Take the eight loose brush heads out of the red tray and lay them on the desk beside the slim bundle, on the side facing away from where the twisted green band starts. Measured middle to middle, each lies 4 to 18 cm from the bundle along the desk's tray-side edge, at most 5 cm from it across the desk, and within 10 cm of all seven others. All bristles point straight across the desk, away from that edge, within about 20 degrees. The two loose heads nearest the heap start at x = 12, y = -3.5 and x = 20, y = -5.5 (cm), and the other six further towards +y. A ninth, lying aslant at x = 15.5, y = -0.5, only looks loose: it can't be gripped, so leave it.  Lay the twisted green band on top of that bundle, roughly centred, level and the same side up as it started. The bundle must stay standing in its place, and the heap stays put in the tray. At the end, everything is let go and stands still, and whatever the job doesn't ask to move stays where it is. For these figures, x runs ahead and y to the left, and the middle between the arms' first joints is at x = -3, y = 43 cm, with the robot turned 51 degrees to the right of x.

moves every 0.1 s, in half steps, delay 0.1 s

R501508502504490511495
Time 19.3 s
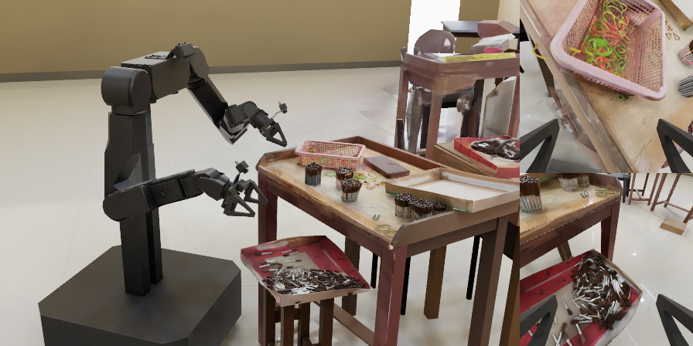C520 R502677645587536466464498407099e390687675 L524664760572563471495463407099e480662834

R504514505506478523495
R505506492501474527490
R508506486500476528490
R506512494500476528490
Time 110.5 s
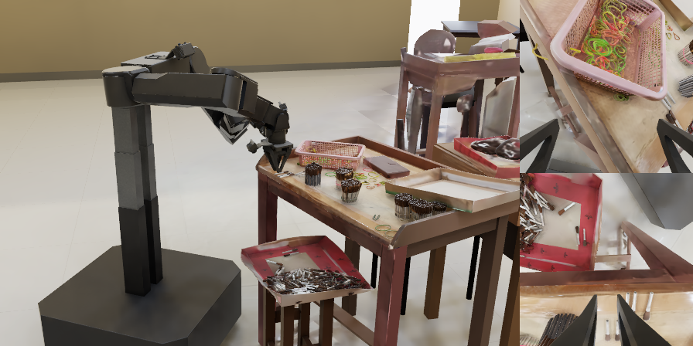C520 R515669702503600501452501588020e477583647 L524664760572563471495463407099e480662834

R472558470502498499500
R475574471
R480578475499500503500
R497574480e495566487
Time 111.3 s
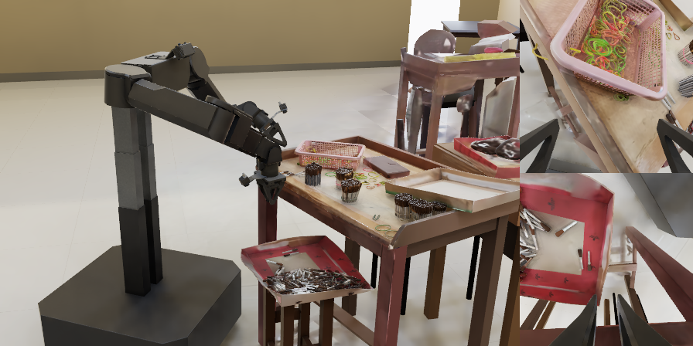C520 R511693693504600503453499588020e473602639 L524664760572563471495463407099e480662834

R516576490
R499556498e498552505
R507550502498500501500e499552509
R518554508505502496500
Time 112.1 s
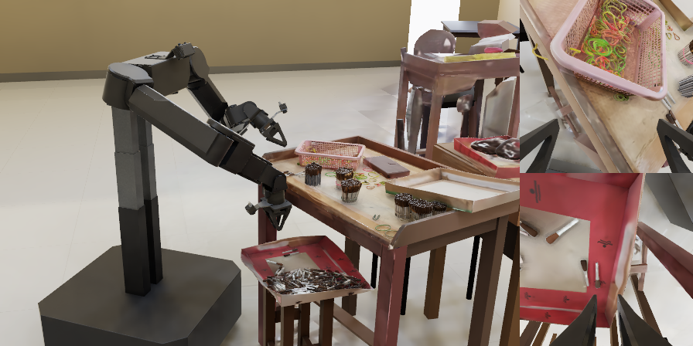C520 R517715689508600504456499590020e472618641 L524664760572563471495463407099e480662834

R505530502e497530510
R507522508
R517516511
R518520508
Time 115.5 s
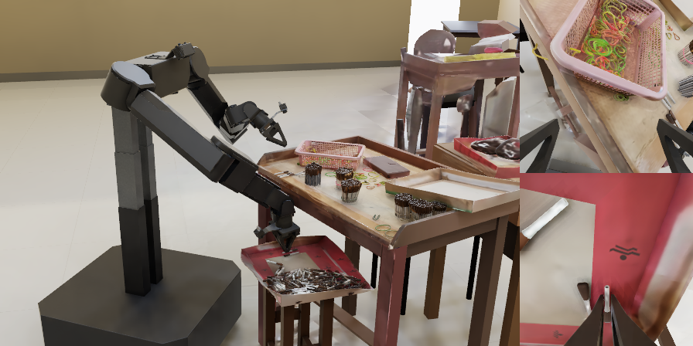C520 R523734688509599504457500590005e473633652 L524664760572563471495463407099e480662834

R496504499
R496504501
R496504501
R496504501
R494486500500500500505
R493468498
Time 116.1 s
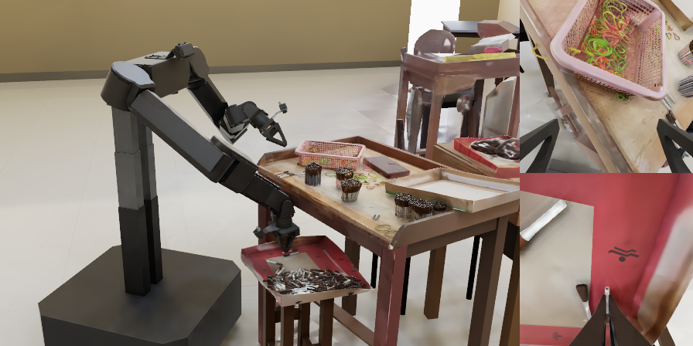C520 R523734688509600504457500590002e473633651 L524664760572563471495463407099e480662834

R478448493502490499500
R476432475501482497500
R490446467499488496500
R503470480
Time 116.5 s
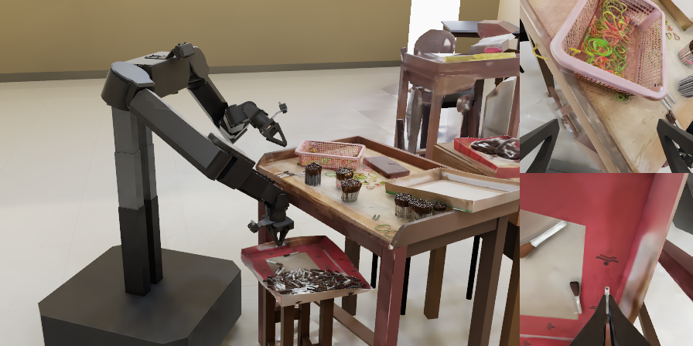C520 R517728688508600505451499587002e472629646 L524664760572563471495463407099e480662834

R507486495
R506486500
R508488497
R507490495
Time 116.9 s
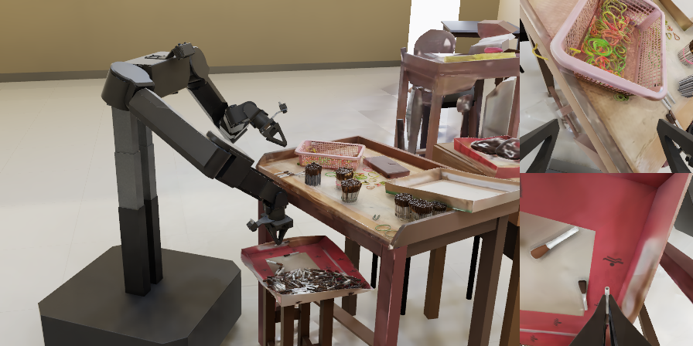C520 R517727687508600505450499587002e471627644 L524664760572563471495463407099e480662834

R511490494
R508492497
R504496499
hold
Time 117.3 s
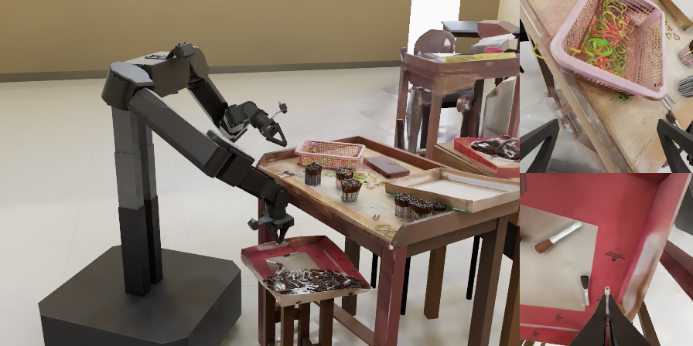C520 R518726687508600505450500587002e471626644 L524664760572563471495463407099e480662834

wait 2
R496472501
R489446504
R487418511
R485408518
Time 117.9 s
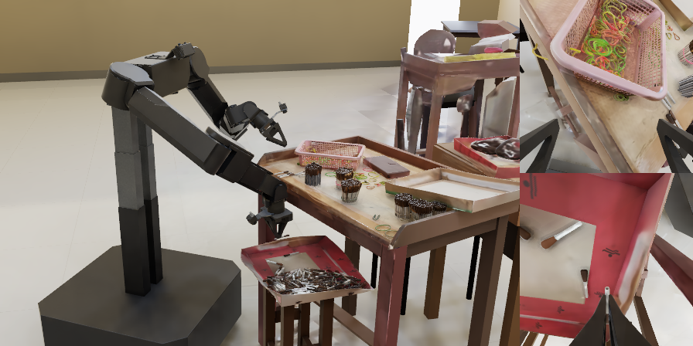C520 R516719687508600503450501586002e471623642 L524664760572563471495463407099e480662834

R479398529
R475392537
R474386535
R474386535
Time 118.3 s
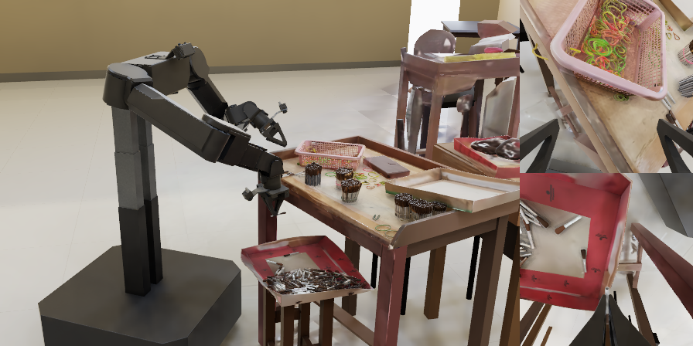C520 R513699691508600503450502587002e470611636 L524664760572563471495463407099e480662834

R477386536
R480386539
R498392548
R515400554
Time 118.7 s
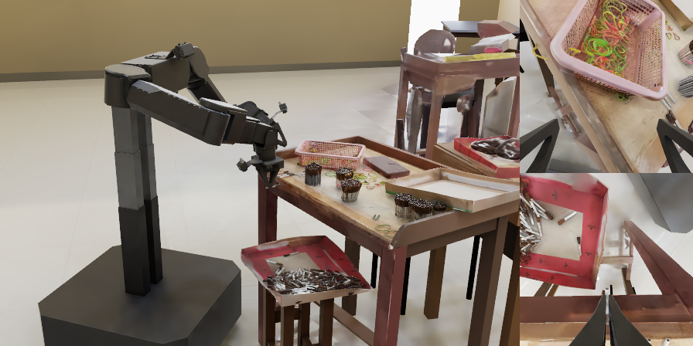C520 R509678697508600503451501587002e470600635 L524664760572563471495463407099e480662834

R541442560
R556480560
R550504537
R543516525
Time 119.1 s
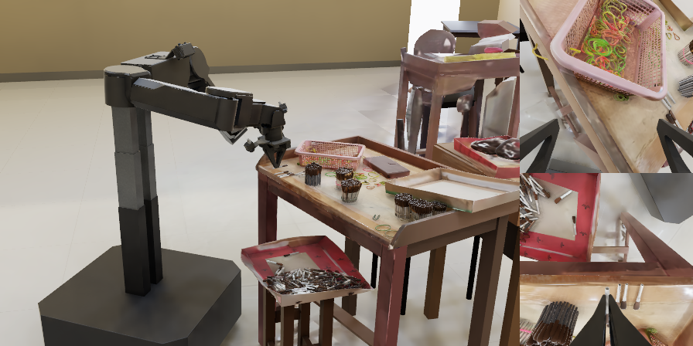C520 R516667707510599504448502586002e475593641 L524664760572563471495463407099e480662834

R535524521
R530530525e522512537
R516524520e517506528
R507526508
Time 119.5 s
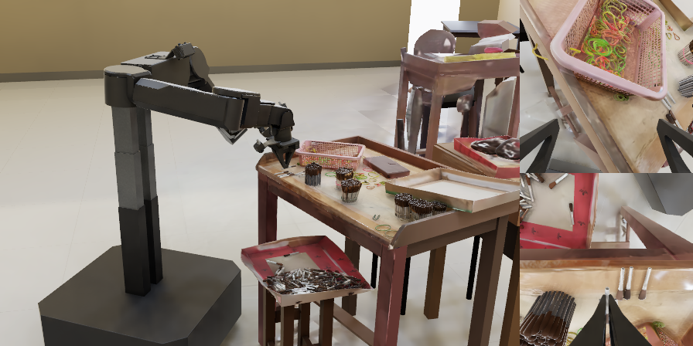C520 R523669711510599505449501586002e478595647 L524664760572563471495463407099e480662834

R505526502
R504528505
R499532509
R497528510
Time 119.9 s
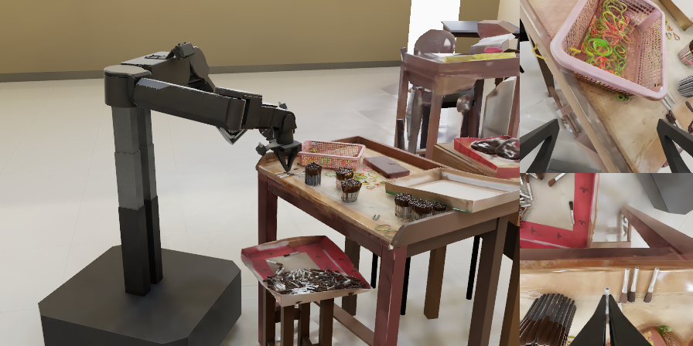C520 R524672711510599504450501587002e479595648 L524664760572563471495463407099e480662834

R498526507
R498526505
R498528505
R496524506
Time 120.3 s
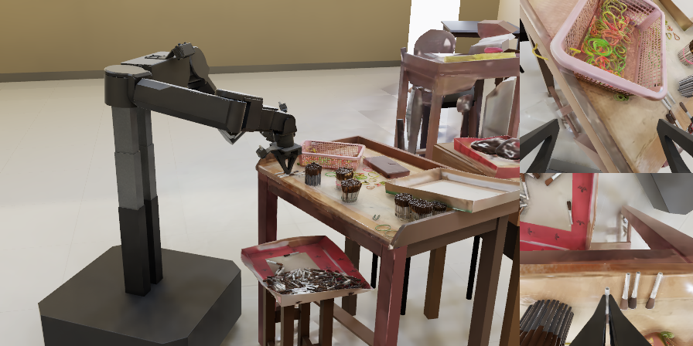C520 R524674711509599504450501587002e480597649 L524664760572563471495463407099e480662834

R498516507
R498512507501500502514
R498512507501500502509
R498512505501500502506
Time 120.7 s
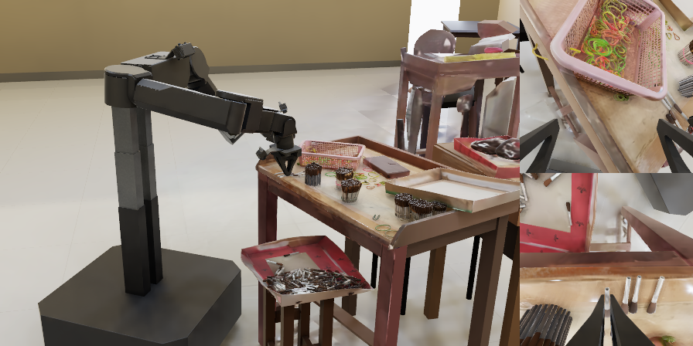C520 R524675711509599504450501587009e480598649 L524664760572563471495463407099e480662834

R498512505
R498510505
R497506503
hold
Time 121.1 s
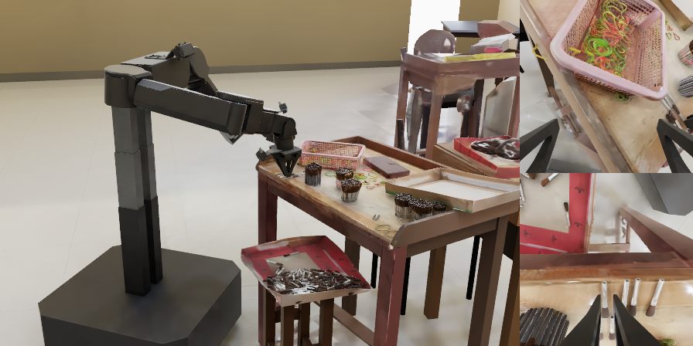C520 R524676712509600505450500587012e480598650 L524664760572563471495463407099e480662834

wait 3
R497478497
R495456493
R483448470
R476446447502500493500
R477464442502504495500
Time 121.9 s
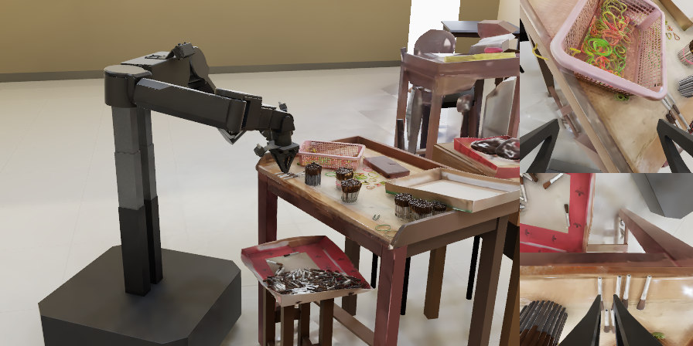C520 R521672710508600505448500586012e479596648 L524664760572563471495463407099e480662834

R474486446503502497514
R470498447502500495514
R465504438501500496509
R476530439
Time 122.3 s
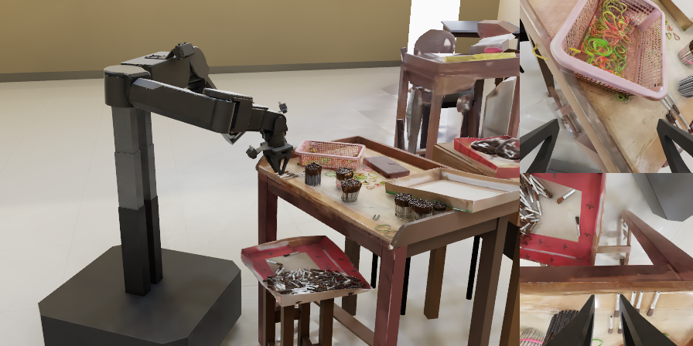C520 R516671700511599506450500587024e472595638 L524664760572563471495463407099e480662834

R488550455501500497500
R491568463
R498576465500504500500
R512572462499508498500
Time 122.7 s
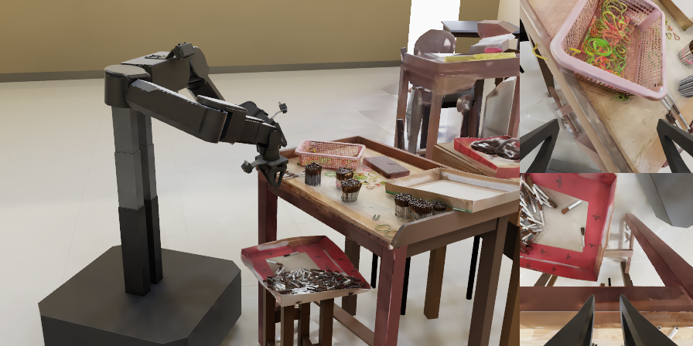C520 R514681693513599508448500585025e468599632 L524664760572563471495463407099e480662834

R512572470
R509546478
R511546479499504498500
R518554485
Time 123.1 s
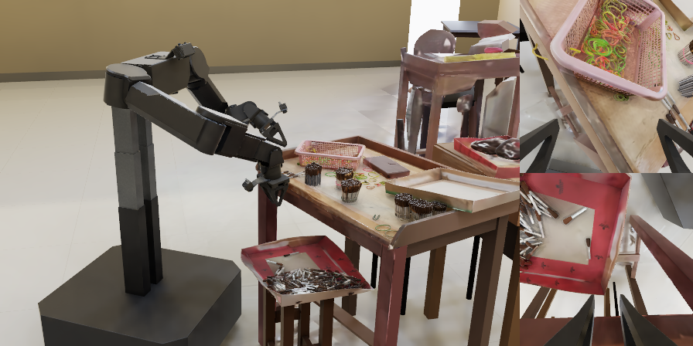C520 R515693689514599508450500587025e467607632 L524664760572563471495463407099e480662834

R515576482500504500500
R509552488
R516546490499502498500
R524552489
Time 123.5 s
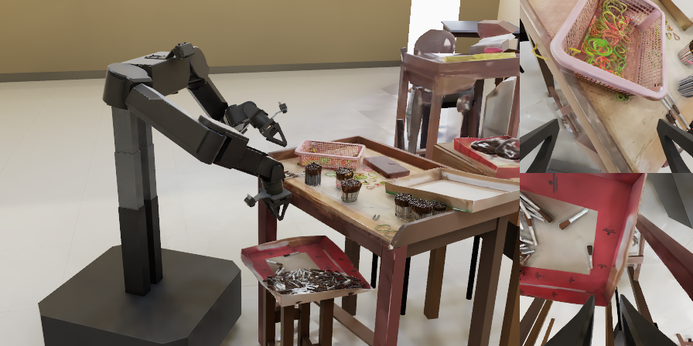C520 R517704687515599509450500587025e468614635 L524664760572563471495463407099e480662834

R521568488499504498500
R517570489
R523556487
R527544486499502496500
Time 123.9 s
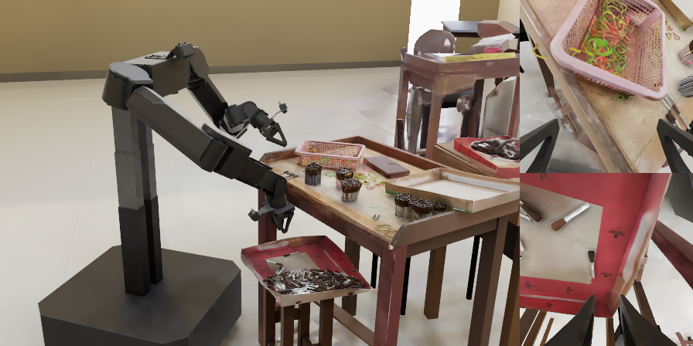C520 R520716687516598510451499587025e469621638 L524664760572563471495463407099e480662834

R517524489
R512522491
R516520496
R516522498
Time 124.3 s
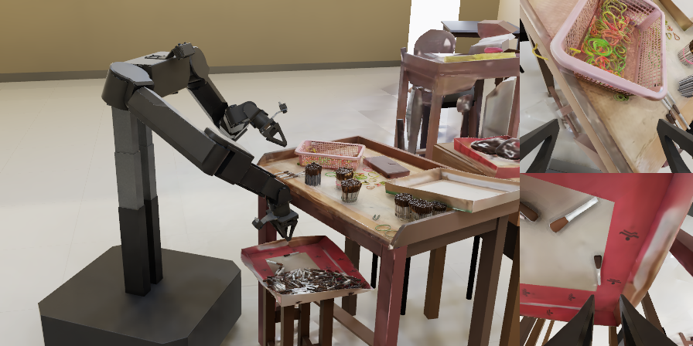C520 R523722685517598510451500587025e470624641 L524664760572563471495463407099e480662834

R514520497
R511514494
R511512494
R511512496
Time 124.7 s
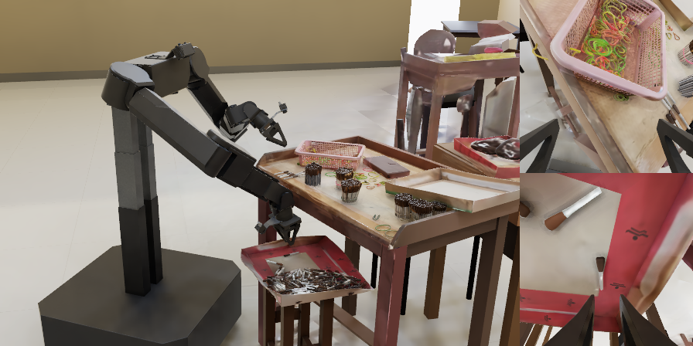C520 R525725685517598510451500587025e472627644 L524664760572563471495463407099e480662834

R513512500
R511512500
R508506497
R503502497
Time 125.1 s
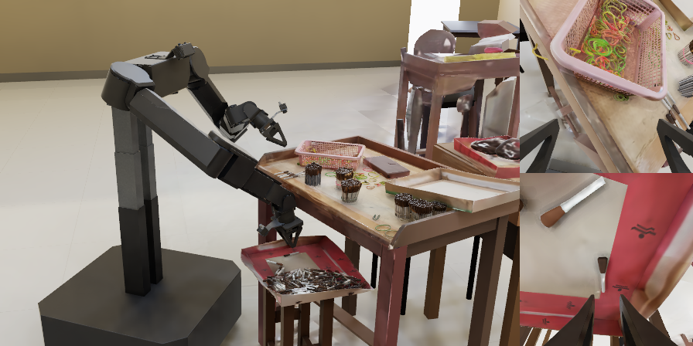C520 R527727686518598510451500587025e472628646 L524664760572563471495463407099e480662834

R503500497
hold
R503500497
hold
hold
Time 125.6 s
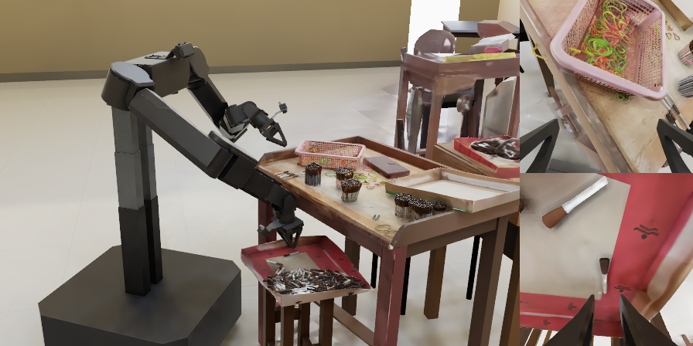C520 R527728685518598509451500587025e472628647 L524664760572563471495463407099e480662834

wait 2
R504512499
R506526500
R506532498
R504530499
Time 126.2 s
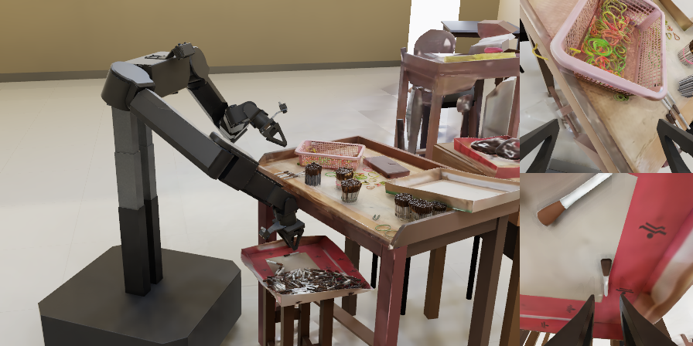C520 R528730686518598510451500587025e473630648 L524664760572563471495463407099e480662834

R504518494
R504512494
R501508496
R499510498
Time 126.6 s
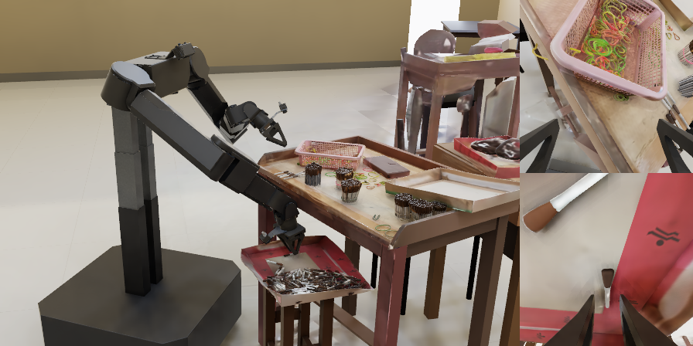C520 R529734685518598510451500587025e473632651 L524664760572563471495463407099e480662834

R498506501501500502495
R500504500500500500495
R500500500500502500490
R497500499500502500490
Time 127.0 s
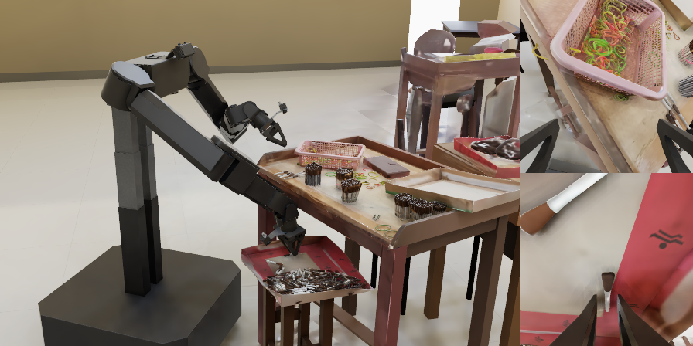C520 R529735686518598510451500587018e473633652 L524664760572563471495463407099e480662834

R498500501500500500492
R496502501501500502495
R498500501501500502495
hold
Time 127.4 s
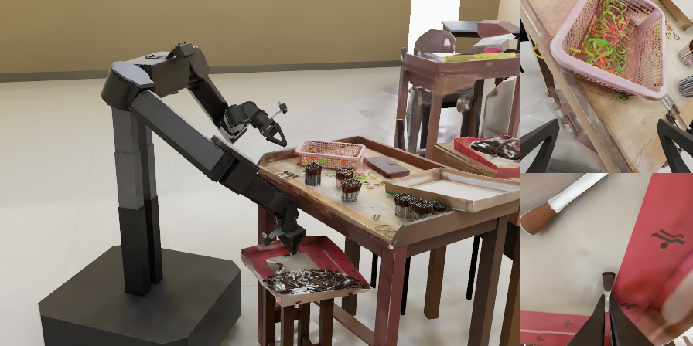C520 R529735685518598510451500587003e473633652 L524664760572563471495463407099e480662834

hold
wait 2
R497482497500500500505
R494464496
R476446492502514499500
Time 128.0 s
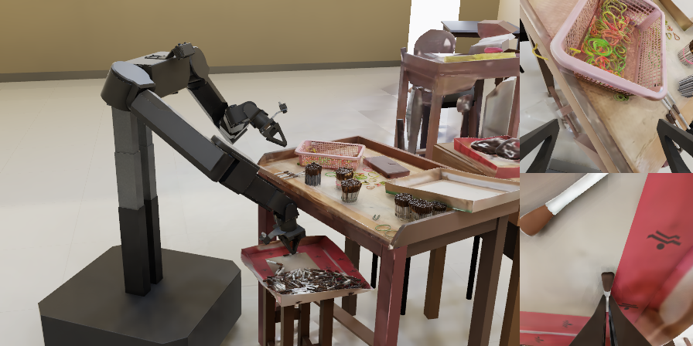C520 R528734687517598509451500587002e473632650 L524664760572563471495463407099e480662834

R469432469501534496500
R475450479503520497500
R489474504
R508486510
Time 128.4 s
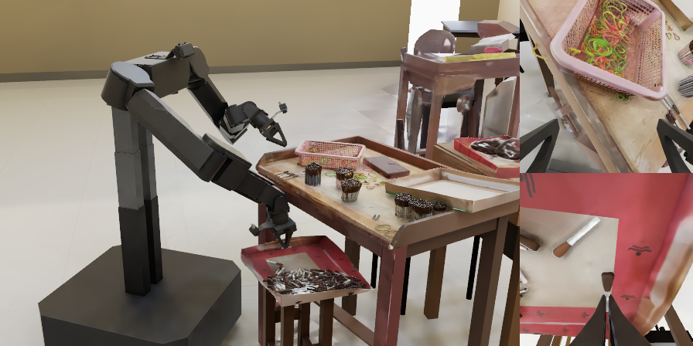C520 R522727682518598506464501593002e469629641 L524664760572563471495463407099e480662834

R512486509
R510486505
R510488505
R508492504
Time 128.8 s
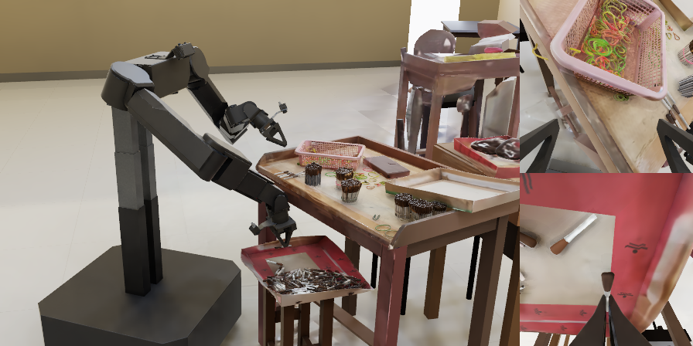C520 R522726682519598507464501593002e469628641 L524664760572563471495463407099e480662834

R503498501
hold
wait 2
R489490493500518500500
R478480487499534503500
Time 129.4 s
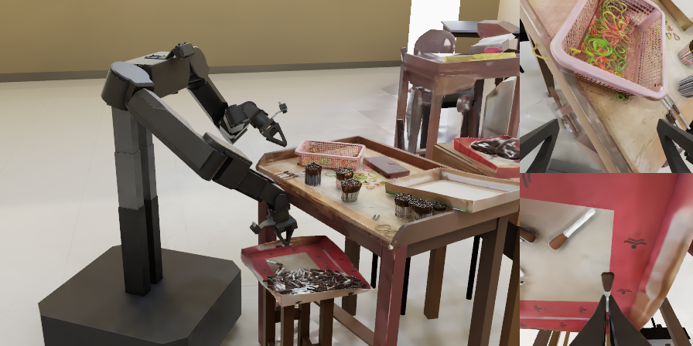C520 R523725683519598506466501594002e469628641 L524664760572563471495463407099e480662834

R464474496503534503500
R459476487501536504500
R461476491501538504500
R460478502504536505500
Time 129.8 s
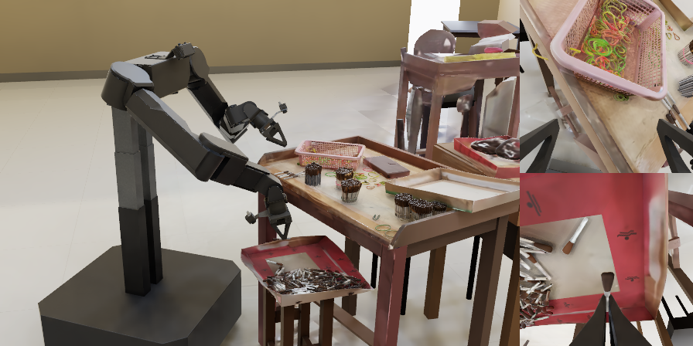C520 R520718681520598499493502600002e466627638 L524664760572563471495463407099e480662834

R461478510504536505500
R465474504503538503500
R470472507503536503500
R472472506503536503500
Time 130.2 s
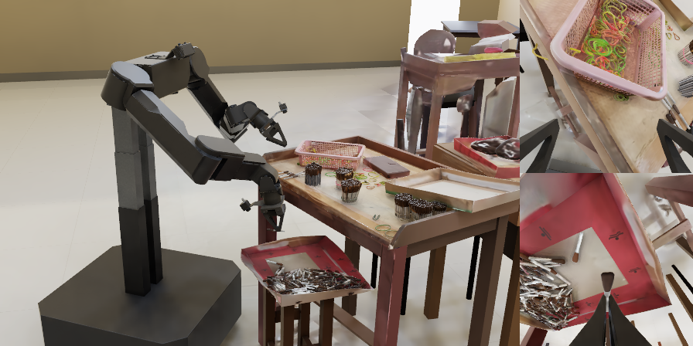C520 R516711681518598495521501598002e464629636 L524664760572563471495463407099e480662834

R476474509503538503500
R476474515505538502500
R480472522505536502500
R482470528507534502500
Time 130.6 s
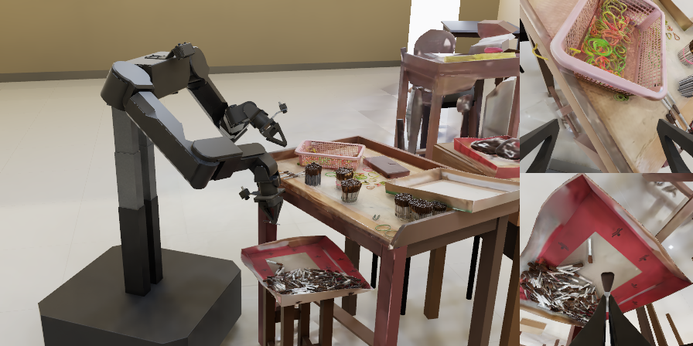C520 R512704680514598490550502587002e462632636 L524664760572563471495463407099e480662834

R485470524505534502500
R483472523505536502500
R504452494495546498500e522440490
R513434489495556498500e523426487
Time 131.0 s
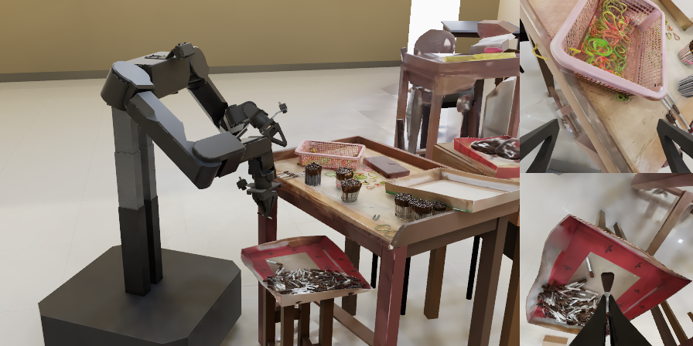C520 R507701687509599492565500576002e464631637 L524664760572563471495463407099e480662834

R509436490496560499500e525412487
R503442478492560501500e523404487
R502454465488552502500e514414486
R490468467491542503500
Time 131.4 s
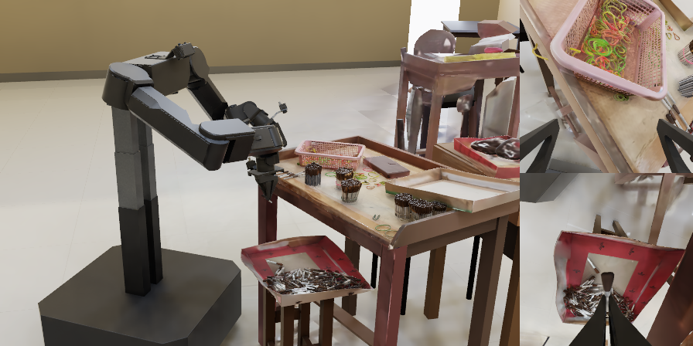C520 R508688691507599492587498548002e469617637 L524664760572563471495463407099e480662834

R486476484494540502500
R482474496497536503500
R489466498498536501500e502442495
R492466495498536501500e503434497
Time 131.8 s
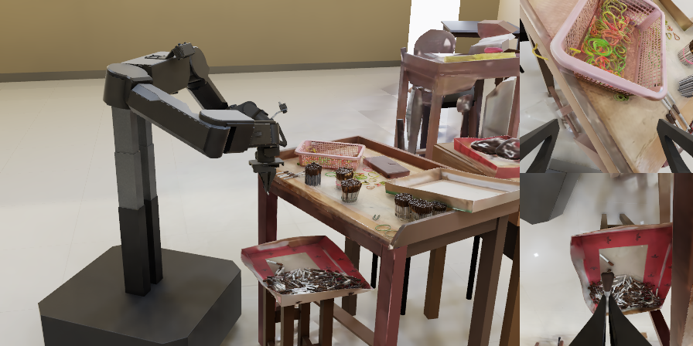C520 R507681691502599490598500519002e469608635 L524664760572563471495463407099e480662834

R494464494496536501500
R496470499498538501500
R495476504500536500500e501460504
R503470508500536500500e505448509
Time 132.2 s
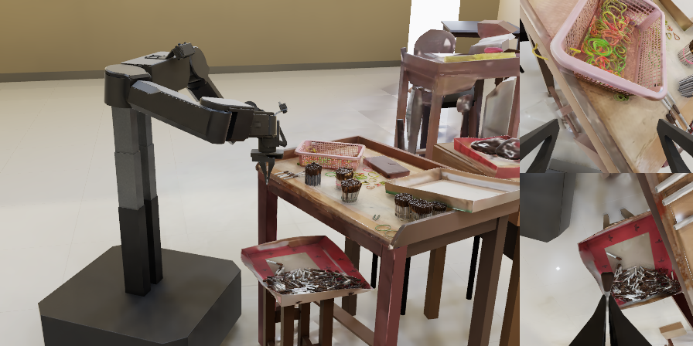C520 R507674693498600491600501491002e470599635 L524664760572563471495463407099e480662834

R512468504496536499500
R515480518500536500500
R515490529503534501500e519472529
R524492530502536499500e524464538
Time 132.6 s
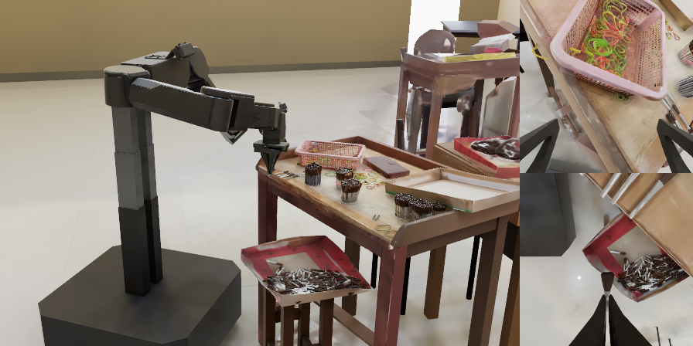C520 R510668696496600493593501462002e472592638 L524664760572563471495463407099e480662834

R533494516495536498500
R535504515499538498500
R535512513500540500500e521492535
R533516520503540501500e524490542
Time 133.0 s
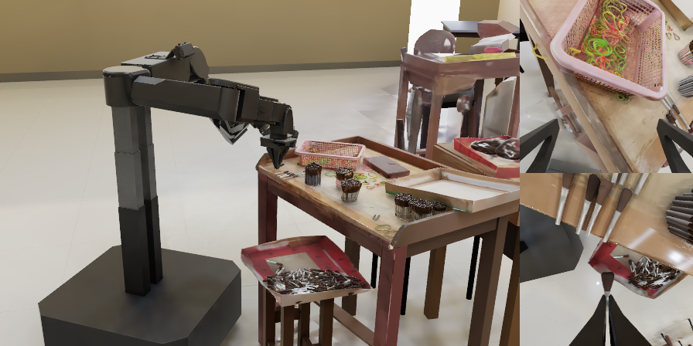C520 R516666701496600495579500439002e476588644 L524664760572563471495463407099e480662834

R537516514496536499500
R538512512497538499500
R536522512499536498500
R529528515502530499500e519512536
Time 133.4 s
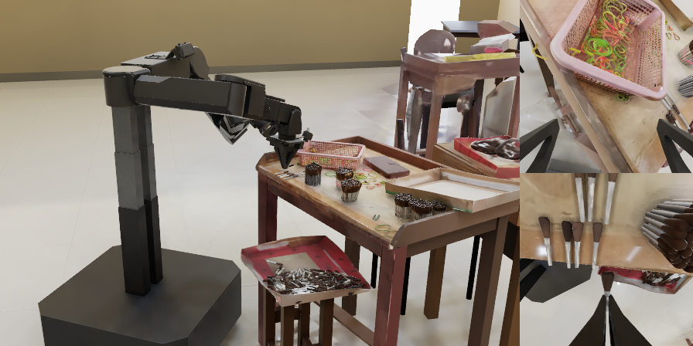C520 R523667704495600495560499420002e480587651 L524664760572563471495463407099e480662834

R516530513501520504500e515506531
R512528498496508501500
R511526494
R505528492
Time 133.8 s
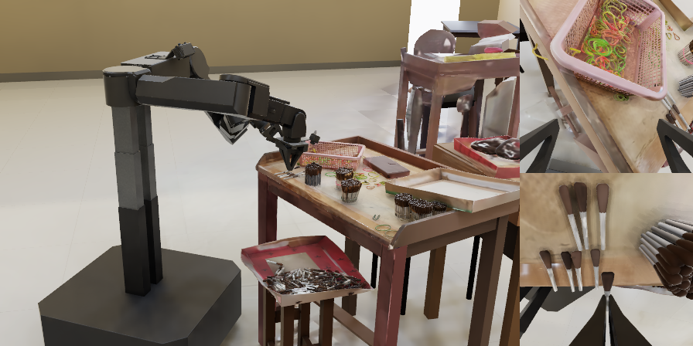C520 R526670708495600498551500414002e483588656 L524664760572563471495463407099e480662834

R501534496
R497532499e508508516
R499530496e507506514
R499526492
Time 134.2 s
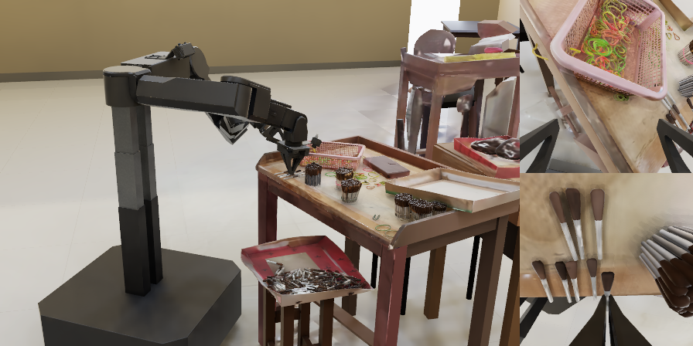C520 R527674708495600498550501413002e483589658 L524664760572563471495463407099e480662834

R504518492
R501518491
R498516494
R498516494496500501514
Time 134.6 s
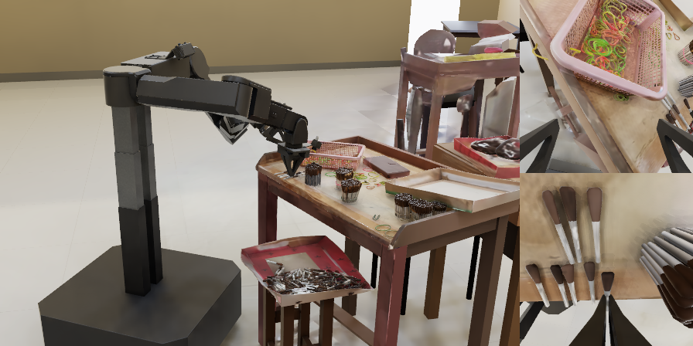C520 R527675708495600498549501413002e484589658 L524664760572563471495463407099e480662834

R496516495498500501509
R498514494498500501506
R497514492
R497512492
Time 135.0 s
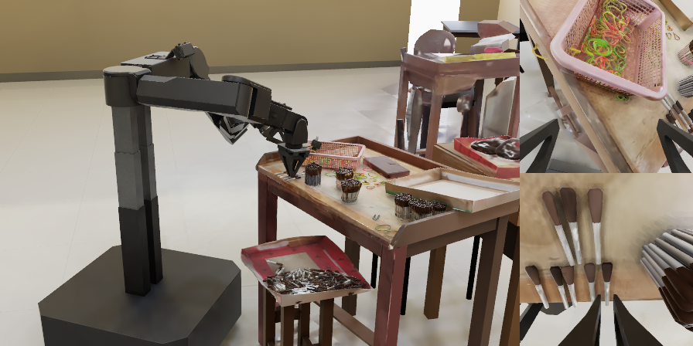C520 R527675708495600498550500413012e484590659 L524664760572563471495463407099e480662834

R499508496
R501504497
R501502497
hold
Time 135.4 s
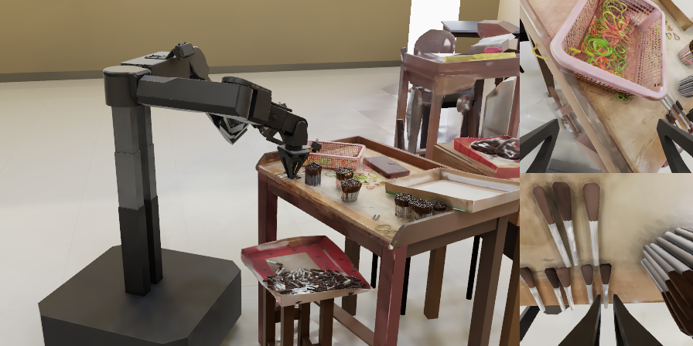C520 R527676707495600497550500413012e484590659 L524664760572563471495463407099e480662834

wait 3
R499480498
R499460498
R500444477507508489500
R503432456515518476500
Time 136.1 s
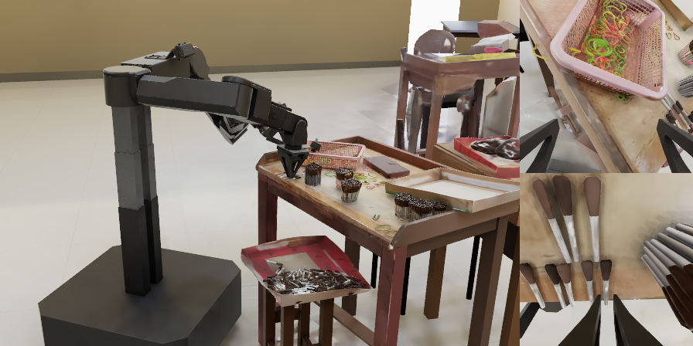C520 R527675707495600497549500413012e483589657 L524664760572563471495463407099e480662834

R501448427515522476533
R500470423512516481533
R503480437508512482521
R512480438508512480500
